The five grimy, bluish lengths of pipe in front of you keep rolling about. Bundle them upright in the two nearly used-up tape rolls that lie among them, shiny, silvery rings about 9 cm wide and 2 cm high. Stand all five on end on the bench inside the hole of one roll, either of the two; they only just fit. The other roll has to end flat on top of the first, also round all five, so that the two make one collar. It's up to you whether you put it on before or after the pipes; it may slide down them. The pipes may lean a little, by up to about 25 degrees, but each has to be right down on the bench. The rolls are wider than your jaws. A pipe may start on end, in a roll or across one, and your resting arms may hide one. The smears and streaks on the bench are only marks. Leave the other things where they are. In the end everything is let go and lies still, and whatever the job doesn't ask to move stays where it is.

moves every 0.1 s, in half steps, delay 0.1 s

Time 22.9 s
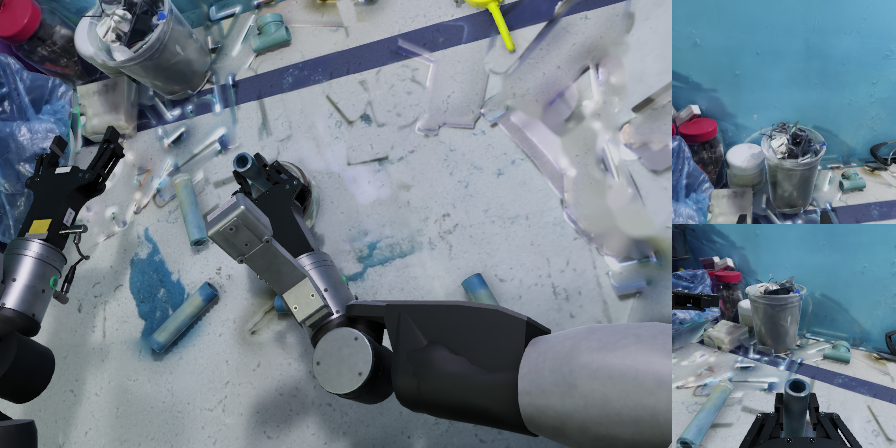C565 R421650316448514584585500552022e529613251 L377634325504528596600497497070e382623181

R500502498500502500507
R500502498500500500506
hold
hold
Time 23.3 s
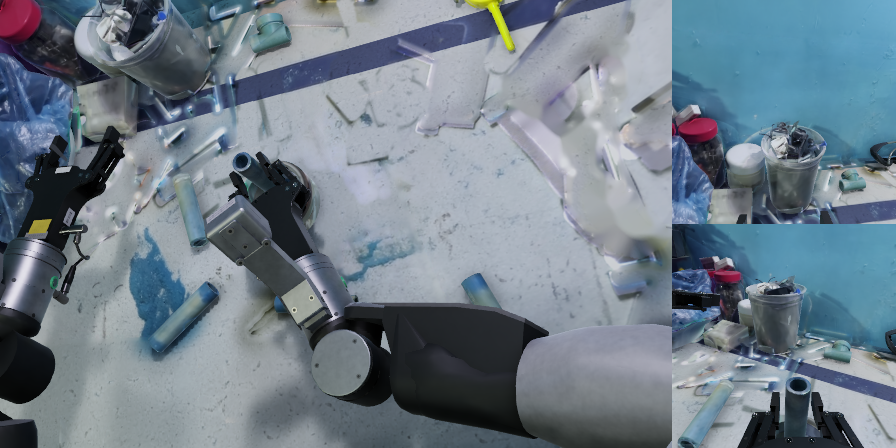C565 R421650316448514585585500552030e529613250 L377634325504528596600497497070e381623181

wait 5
R509496485 L493498487500508500500
R518492469 L488496477498518500500
R524492452 L473494464496524504494
R528490444 L469494457496526506494
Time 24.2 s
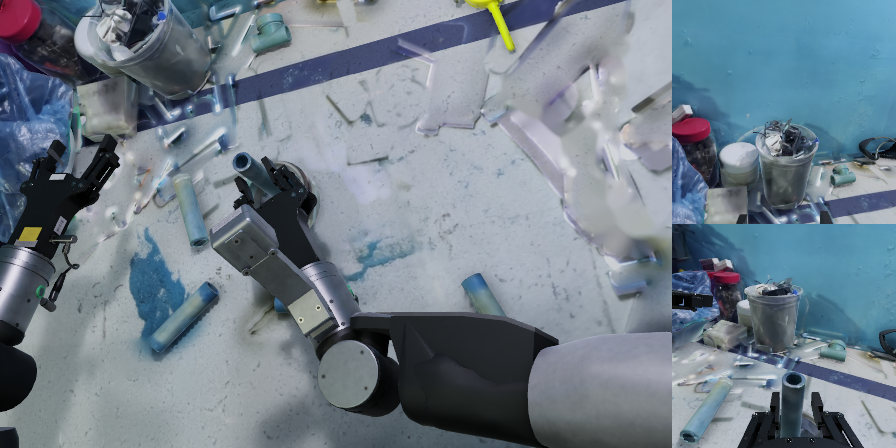C565 R423649313449514585586499551030e532612249 L376633322513529595599495488070e377621179

R531490440 L466494453498528506492
R529490440496496500500 L466494451498532504495
R518496449487490493500 L462498449496532506493
R511498461481486488500 L460498447495532508495
